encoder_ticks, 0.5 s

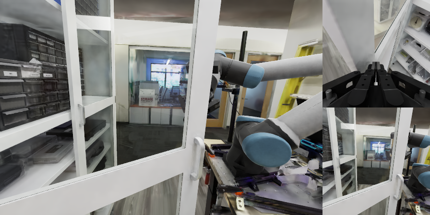R joints -197 -134 144 -115 -42 -71, 317 234 67, 39 66 -64, 86 -50 0, 1. Camera 383 581 166, 3 -98 -20, -100 -5 5
-198,529,3684,737,1572,1245,1

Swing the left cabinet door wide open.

-130,512,3704,647,1544,1364,0
